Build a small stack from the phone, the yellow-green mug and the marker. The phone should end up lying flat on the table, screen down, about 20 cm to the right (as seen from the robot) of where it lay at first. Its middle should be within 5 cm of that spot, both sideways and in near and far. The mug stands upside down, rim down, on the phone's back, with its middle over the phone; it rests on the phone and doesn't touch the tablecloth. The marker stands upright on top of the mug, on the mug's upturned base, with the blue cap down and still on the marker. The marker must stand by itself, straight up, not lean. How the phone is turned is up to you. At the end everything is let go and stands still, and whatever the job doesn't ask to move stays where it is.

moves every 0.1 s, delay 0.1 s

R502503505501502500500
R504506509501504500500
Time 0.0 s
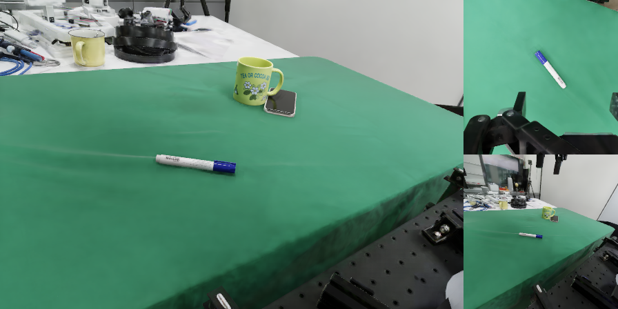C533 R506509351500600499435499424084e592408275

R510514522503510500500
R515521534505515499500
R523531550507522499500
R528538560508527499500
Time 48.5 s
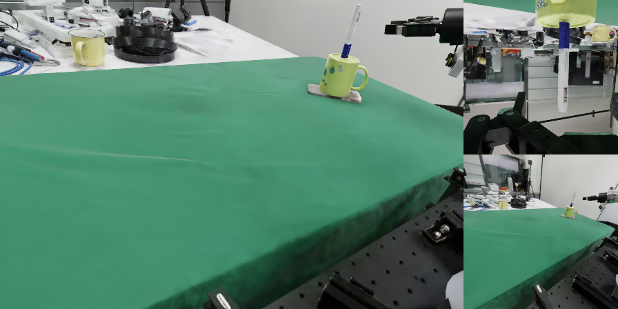C533 R597530460417523550449501414084e632441335

R500496496
R501499498
hold
R500502502
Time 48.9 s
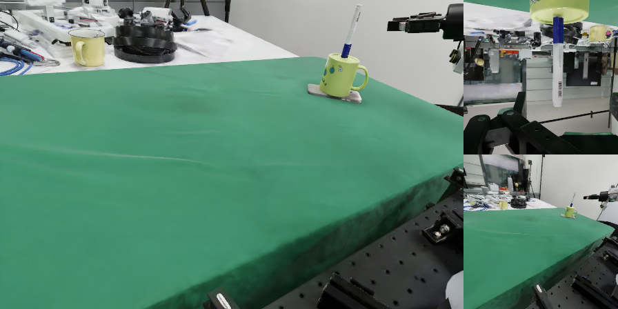C533 R597528458416524549449500414084e631439334

R500501502
R500501503
R500500503
R500500503
R500500503
R500500503
R500500503
R500500503
R500500503
R500500503
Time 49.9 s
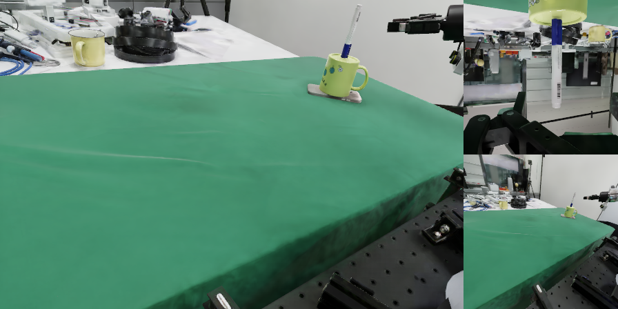C533 R597529458416524549449500414084e631439334

R500499504
R501498504
R500498503
R499499502
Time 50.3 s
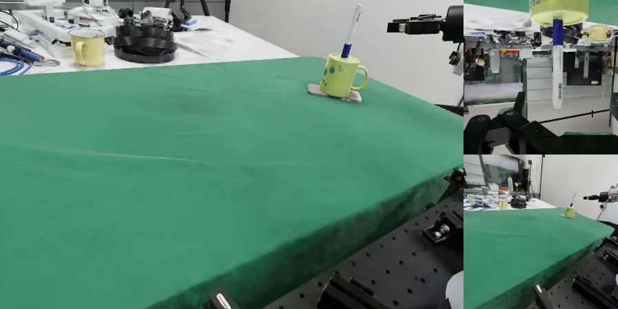C533 R597529458416524549449500414084e632439334

hold
hold
hold
hold
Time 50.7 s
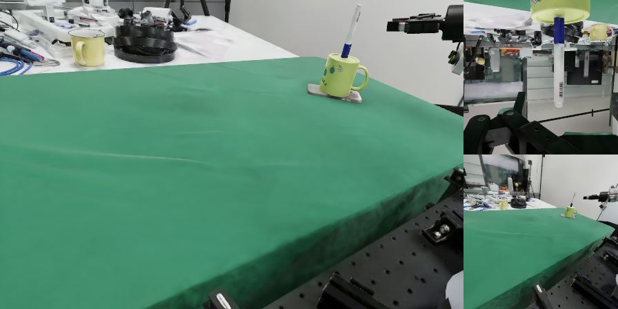C533 R597528458416523549449500414084e632439334

done
